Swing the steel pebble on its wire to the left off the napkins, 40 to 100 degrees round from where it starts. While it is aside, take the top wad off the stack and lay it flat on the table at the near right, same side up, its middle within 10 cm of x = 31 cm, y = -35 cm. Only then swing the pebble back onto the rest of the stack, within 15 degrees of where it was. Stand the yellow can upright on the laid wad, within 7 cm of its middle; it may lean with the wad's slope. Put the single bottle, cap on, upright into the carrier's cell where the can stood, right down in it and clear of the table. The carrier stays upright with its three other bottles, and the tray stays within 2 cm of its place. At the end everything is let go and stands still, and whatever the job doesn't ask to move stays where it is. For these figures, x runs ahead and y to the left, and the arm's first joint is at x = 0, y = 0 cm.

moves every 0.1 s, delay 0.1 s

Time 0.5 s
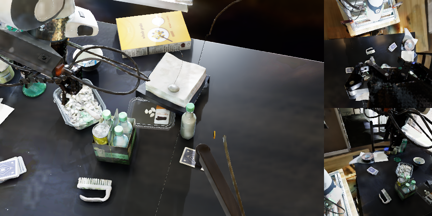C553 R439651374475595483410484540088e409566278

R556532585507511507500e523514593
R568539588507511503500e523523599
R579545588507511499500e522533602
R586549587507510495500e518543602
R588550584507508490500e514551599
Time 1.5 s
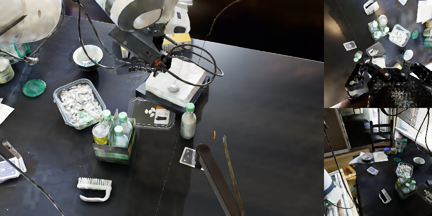C553 R491683426484598509420481557088e420590336

R548530555502493481500e500564548
R537524548502492483500e500557538
R528518539501493486500e500546528
R519511529501494489500e500534519
R513503519501496493500e501521511
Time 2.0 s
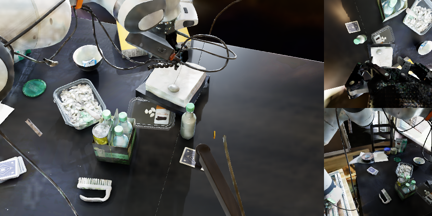C553 R505696443504599511415498552088e419608351

R509498513501497496500
R507495508501498498500
R505494506
R504495505
R503497505
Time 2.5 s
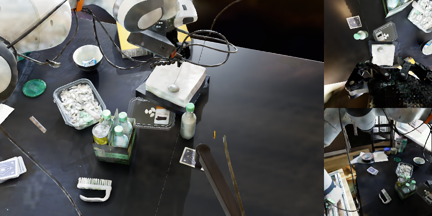C553 R507696445507599511414500551088e419612353

R502498504
R501500502
hold
hold
hold
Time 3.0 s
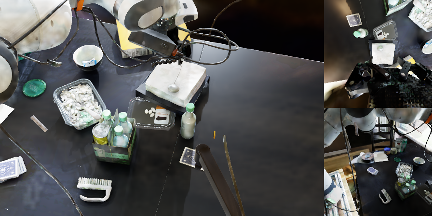C553 R507696446507599512413501550088e419613353

hold
hold
hold
hold
hold
R503521503501496498468
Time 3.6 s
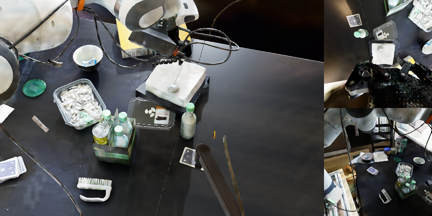C553 R508695446507599511413500550088e420614354

R507543506502491497468
R511563508503488495470
R514576509503487494481
R514575509503488494490
R513568510503489494500
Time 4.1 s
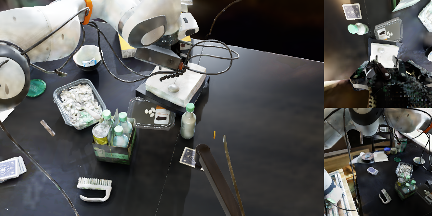C553 R510712447508599513408502539056e422621356

R511553511504493495500
R509541512504496496500
R507533512503498497500
R506530512503498498500
R505520511503499498500
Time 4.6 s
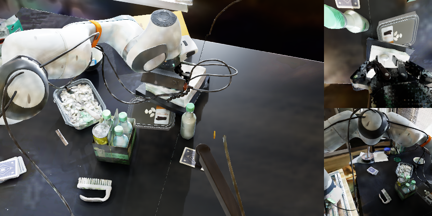C553 R512734448510598515405504532056e425632358

R505512509503499498500
R504504508503500498500
R503500508503500498500
R502498508503500498500
R502499507503500498500
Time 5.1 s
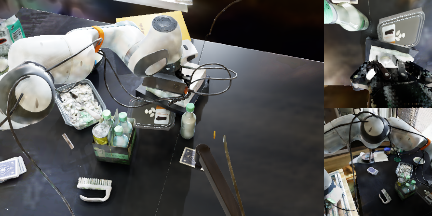C553 R513737449510598515405505531056e427636358

R501500505
R500501502
hold
hold
hold
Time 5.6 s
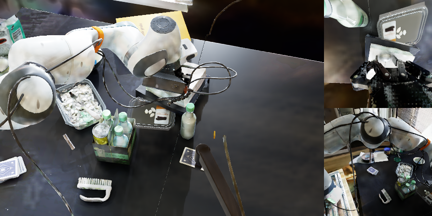C553 R513737451511598518405505531056e427636358

hold
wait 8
R499498500499500500460
R499498500499500500460
R499498500499500500460
R499498500499500500460
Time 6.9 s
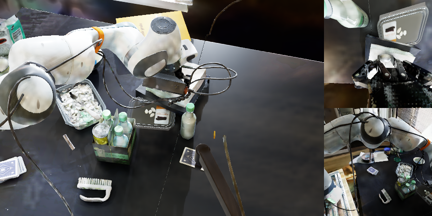C553 R513737450511598518405506531042e427636358

R499499499499500500460
R499499499499500500460
R499499499499500500460
hold
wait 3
R497492503496501500490
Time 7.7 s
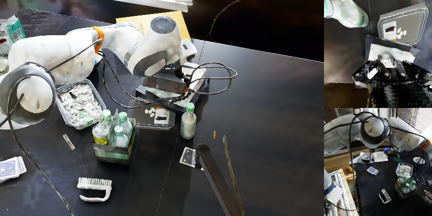C553 R513737451512598517405506531041e427636358

R495484508493502500490
R487480512493507500490
R479481515495513500490
R469490514497520500490
R462497511499526500490
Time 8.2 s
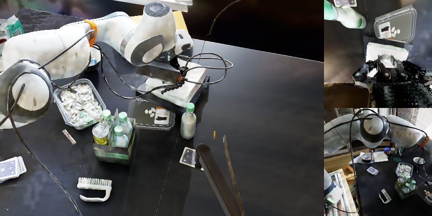C553 R509730453513599510408508538041e425635359

R458502512500529500490
R457505512501531499490
R457506515502532498490
R457507518503532498490
R460510521504531497490
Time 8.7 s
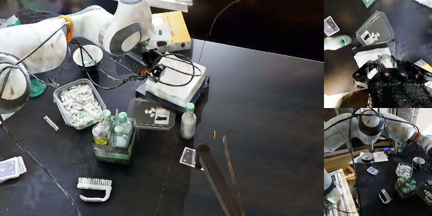C553 R493729457515599505429508570041e414635361

R464512524504530496490
R467514526505528495490
R470516529505528495490
R473517530505527494490
R474519530505526494490
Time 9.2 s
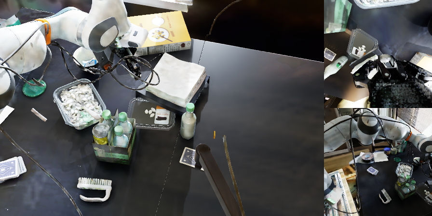C553 R478732464520598502460506592041e406639362

R480524526506521492490
R484529521507517491490
R491534516507512490490
R497537514508509488490
R503537511508505488490
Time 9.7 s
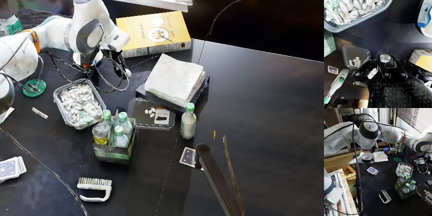C553 R469740471527596503484502599041e403648363

R508537509508502488490
R511533507506500491490e502523498
R513528506504499493490e510520499
R512519505503499496490
R511512505502500498490
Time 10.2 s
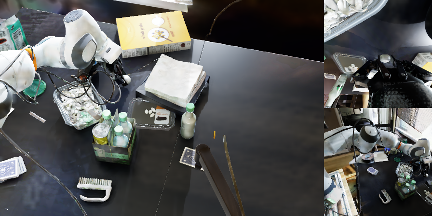C553 R468751472538592507487498599041e400654362

R510508505
R509507505
R509508504
R508508504
R508508504
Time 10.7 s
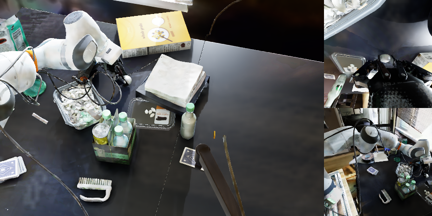C553 R469751473538592507487498599041e401655362

R507507503
R505504502
R502502501
hold
hold
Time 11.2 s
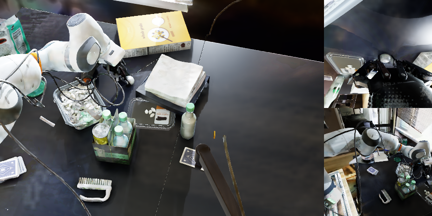C553 R471753474539592509487496599041e404657362

hold
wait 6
R499500499500500500514
R499500499500500500511
R499500499500500500511
R498500499500500500505
